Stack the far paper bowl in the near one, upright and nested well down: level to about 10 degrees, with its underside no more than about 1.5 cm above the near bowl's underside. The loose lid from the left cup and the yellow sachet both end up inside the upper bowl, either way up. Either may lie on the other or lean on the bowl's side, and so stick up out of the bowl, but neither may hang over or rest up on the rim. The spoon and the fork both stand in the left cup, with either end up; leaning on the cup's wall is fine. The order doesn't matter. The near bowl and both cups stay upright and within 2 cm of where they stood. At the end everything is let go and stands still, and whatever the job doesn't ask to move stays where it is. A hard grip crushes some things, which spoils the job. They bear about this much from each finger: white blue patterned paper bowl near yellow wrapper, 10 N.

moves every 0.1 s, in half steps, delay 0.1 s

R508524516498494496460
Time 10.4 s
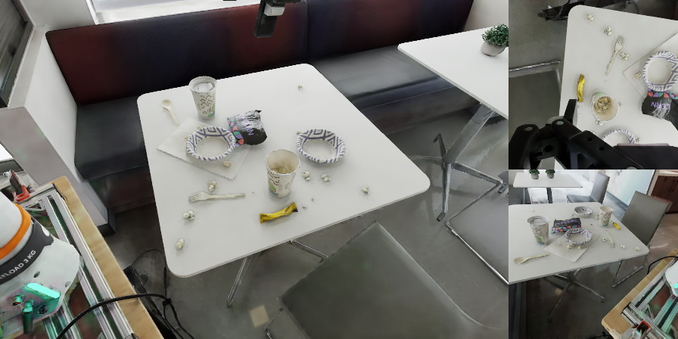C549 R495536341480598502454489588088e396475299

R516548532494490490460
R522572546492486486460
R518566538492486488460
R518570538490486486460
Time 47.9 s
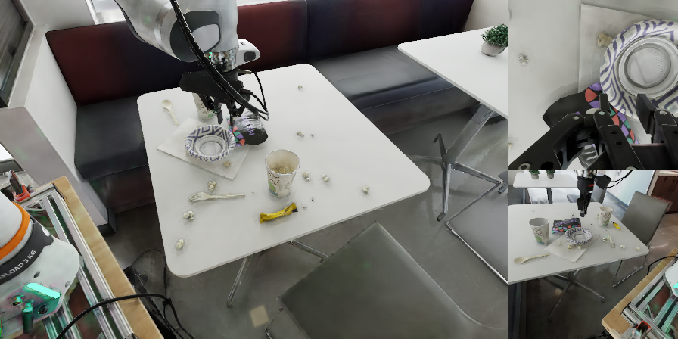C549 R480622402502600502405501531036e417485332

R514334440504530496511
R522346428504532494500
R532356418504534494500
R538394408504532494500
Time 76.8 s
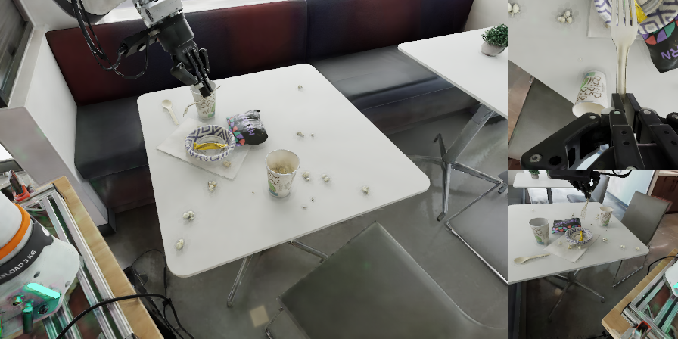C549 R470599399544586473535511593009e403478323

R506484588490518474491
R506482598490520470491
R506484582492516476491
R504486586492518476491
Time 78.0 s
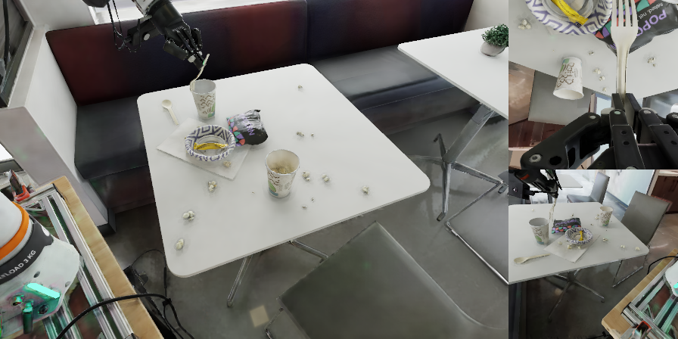C549 R462599433561567458552506585009e414498355

R510482564494518476491
R512480556494518478491
R510478550496516480491
R510478542496514482491
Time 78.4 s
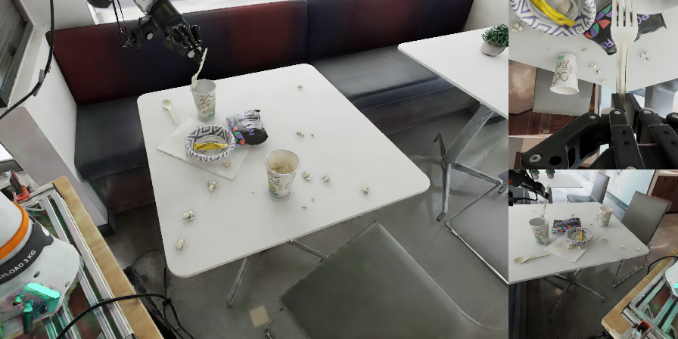C549 R460600442564562454555504583009e413507365

R510476534496514482491
R510474526496512484491
R510474524496512484491
R510472522496512484491
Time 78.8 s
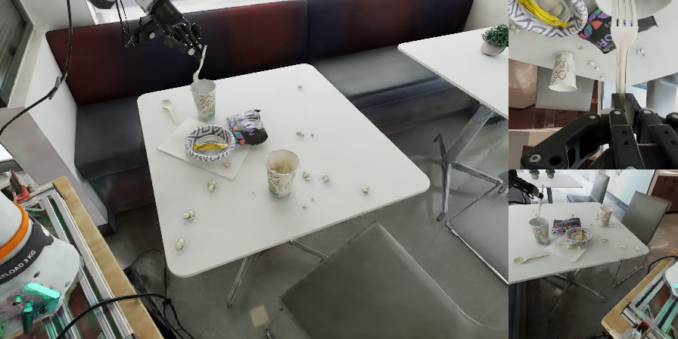C549 R460600447565559452558503582009e411514370

R510472520496512484491
R510474516498510486491
R510474510498508488491
R510472502498508490491
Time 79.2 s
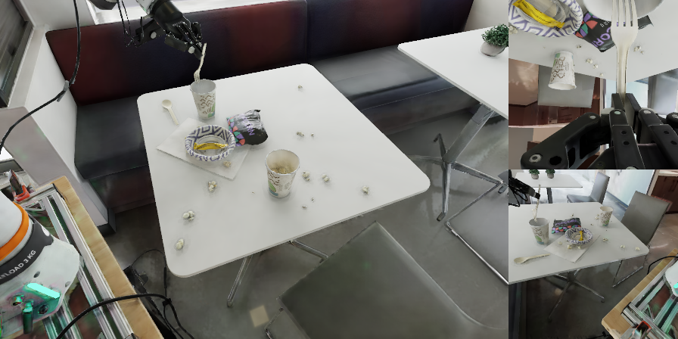C549 R459600450566557451559502581009e410518373

R512470498496508490491
R512468496496508490491
R512470496496508490491
R508476498498506492491
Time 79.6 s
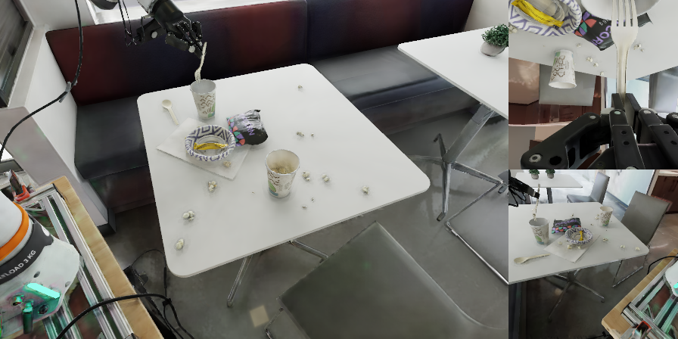C549 R460599450566556450560501580009e409520374

R504484500498504496491
R502492500
hold
hold
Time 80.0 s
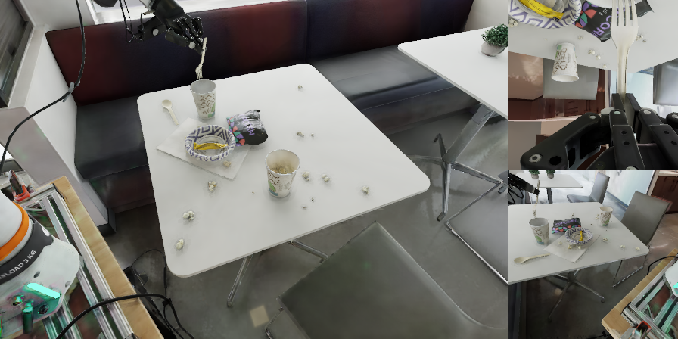C549 R461597450566554448562500578009e408521375

hold
hold
hold
hold
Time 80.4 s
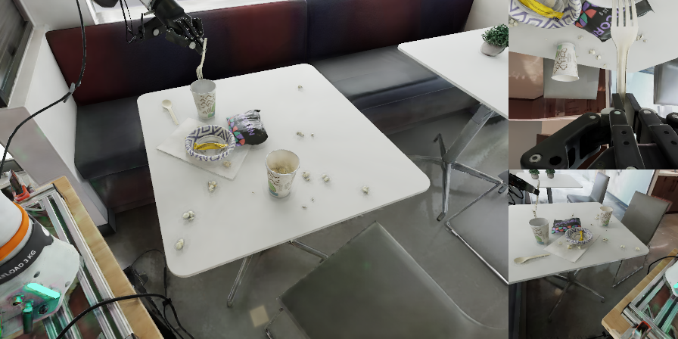C549 R461597450566554447562500578009e408522375

R500526500
R500552500
R500576500
R502592502
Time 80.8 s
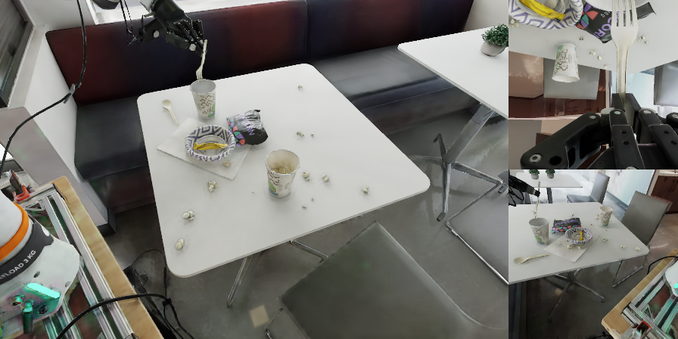C549 R461599450566553447562501578009e409523376

R502596506
R502594508506500498491
R500584510508500498491
R500572512508500498491
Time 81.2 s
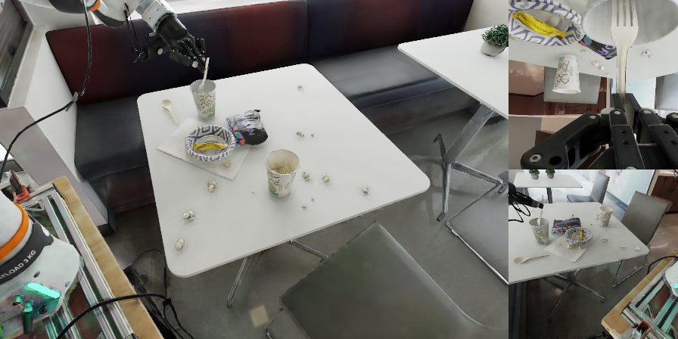C549 R461612448566552446562503578009e409528378

R500552514510498498491
R500544514510498500491
R500538514510500500491
R500536512508500500491
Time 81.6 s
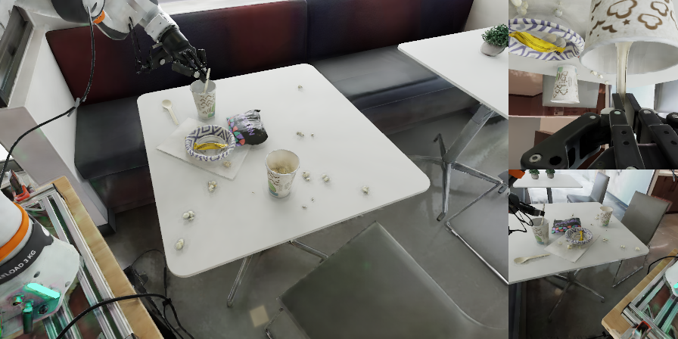C549 R461620448566552446562503579009e409532379

R500528512508500500491
R500528512508500500491
R500528512508500500491
R500530512508500500491
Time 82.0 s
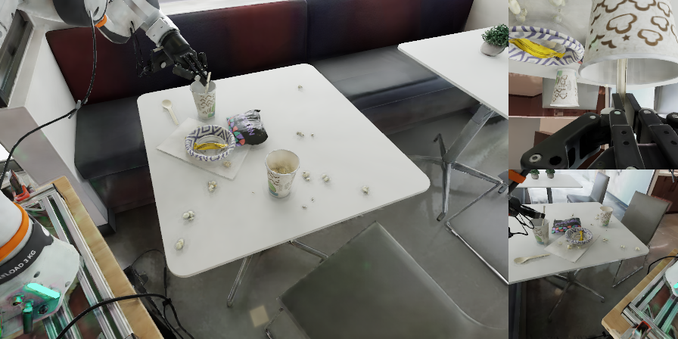C549 R461622449566552446562503579009e409534380

R500528512508500500491
R500528512508500500491
R500528512508500498491
R500524512508500498491
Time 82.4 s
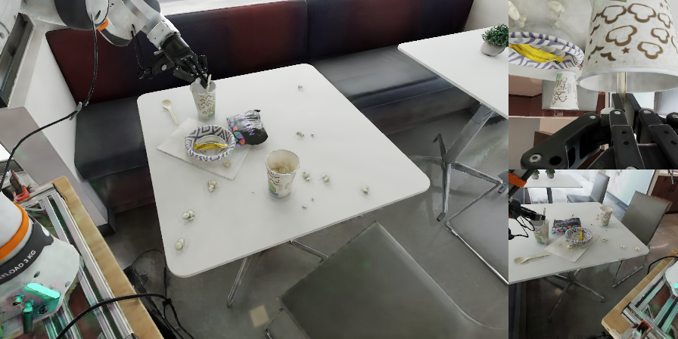C549 R461625449566552446562503579009e409535380

R500520512508500500491
R500516512510500500514
R500512512510500500510
R500512510508500500510
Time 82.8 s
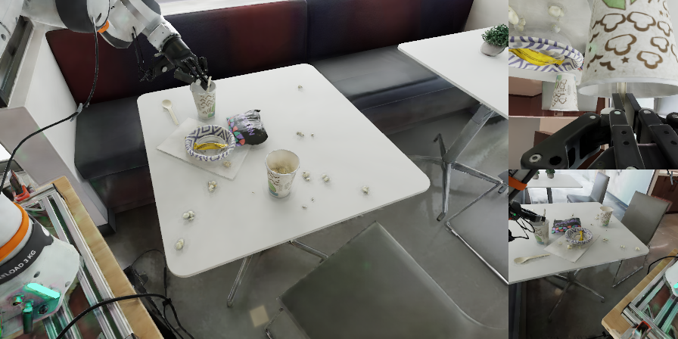C549 R461626449566552446562503579013e409536380

R500510510508500500500
R500510506506500500500
R500508502
R498506500
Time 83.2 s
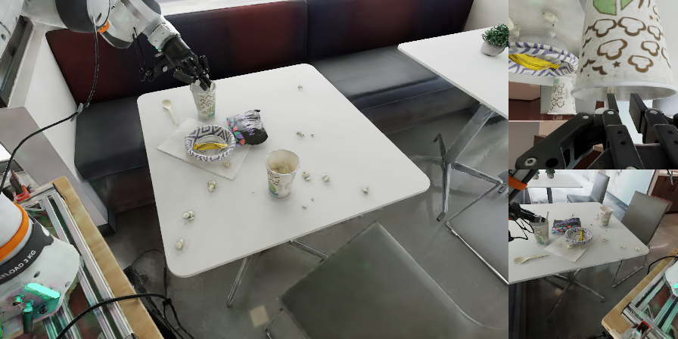C549 R461627450567553448561500579019e409536380

R498504496
R498502496
R498500496
R498500496
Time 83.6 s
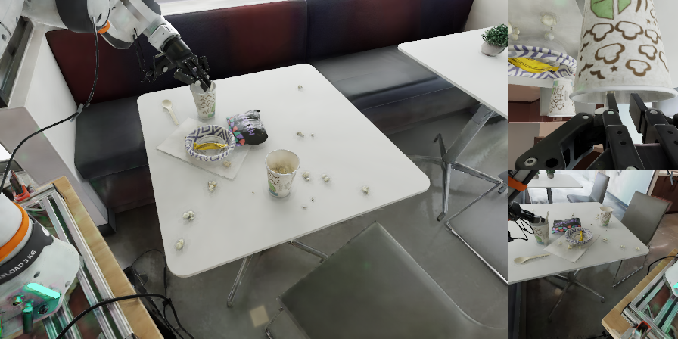C549 R461628450567553448562500579019e409537380

R498500496
R498500496
hold
hold
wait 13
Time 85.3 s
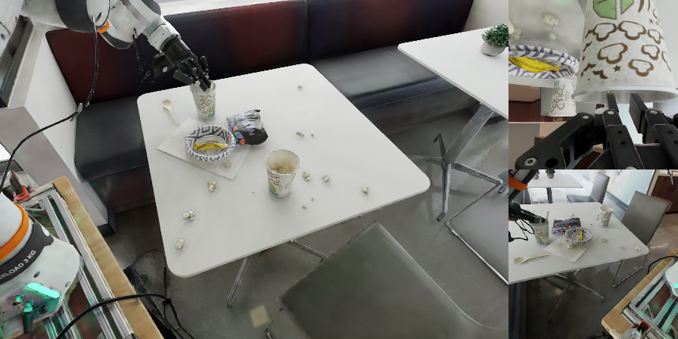C549 R461627450566554448562500579019e409536380

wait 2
R488482510
R476464520
R462436530
R452414536
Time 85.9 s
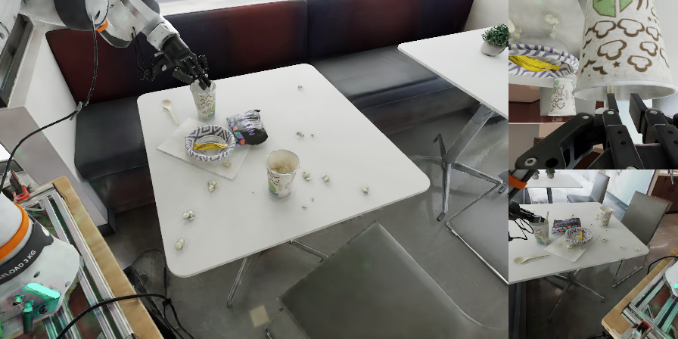C549 R460626451567554449561499579019e408535380

R446408536492492506522
R442410534484484514522
R450442524476474520520
R460470514472470526510
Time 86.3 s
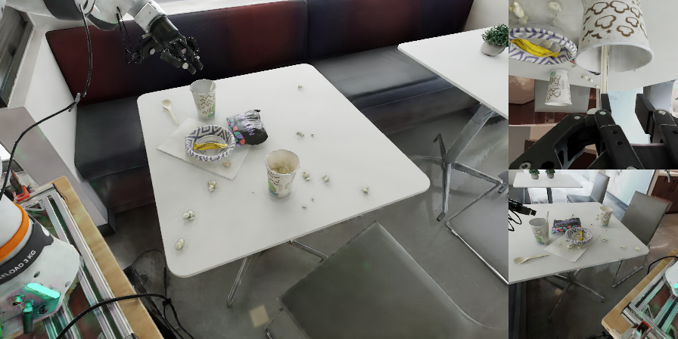C549 R452614457568556453556502583035e404532380

R468496504468466528500
R476512496468462530500
R478522496468460532500
R482522498470458532500
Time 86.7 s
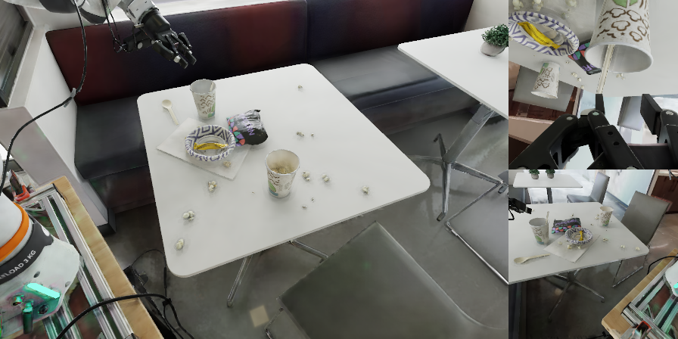C549 R447612459568558456541520589041e403528379

R482518498470456532500
R482516500472456532500
R482516500472456530500
R482514500472456530500
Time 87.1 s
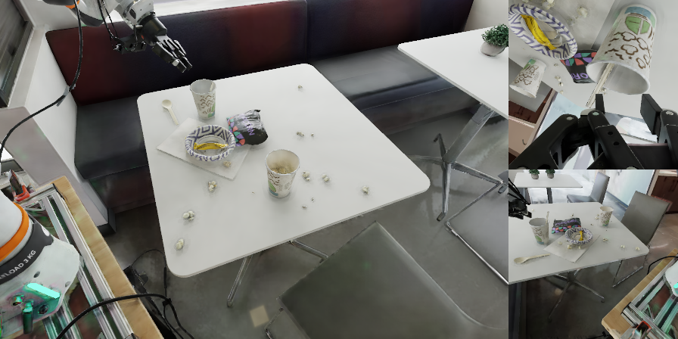C549 R444617459567564461518537591041e405524377

R482516502472454530500
R484516502472454530500
R484516504472454530500
R484516504474454530500
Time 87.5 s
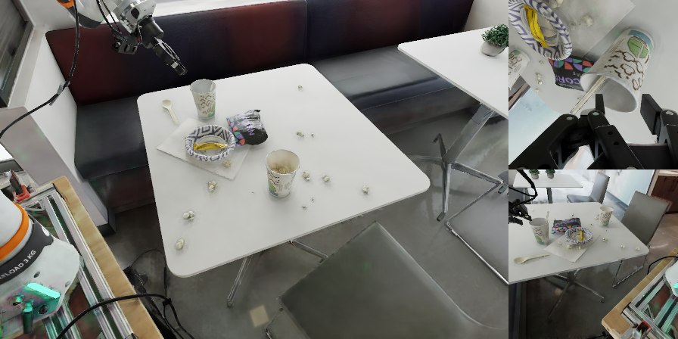C549 R441620459564569466493549587041e407521375

R482516506474454530500
R482516506474454532500
R482514506472456532500
R482514506472456532500
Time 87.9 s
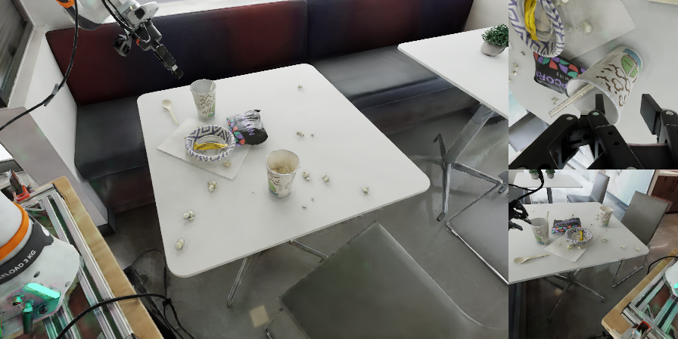C549 R438624459560574470468557576041e410519373

R480516506474456532500
R480518506474456532500
R480518506474456532500
R480516506474456532500
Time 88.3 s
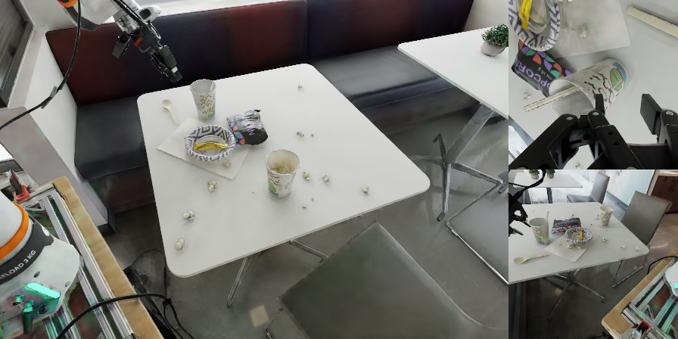C549 R434627459554579472445559559041e412518372

R480518508474458532500
R480518510474458532500
R480522512474458532500
R478526514474458534500
